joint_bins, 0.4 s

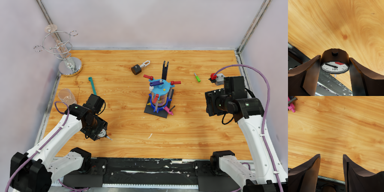R joints 6 55 59 -59 -5 -8, 218 -270 201, 55 15 -82, 26 -96 0, 38. L joints -22 58 40 -64 -9 -79, 145 237 85, 17 9 -98, 85 -53 10, 44. Camera -163 7 962, 50 3 -86, 2 -100 -2

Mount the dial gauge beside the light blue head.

128 128 128 128 128 128 107 70 127 150 147 77 147 0
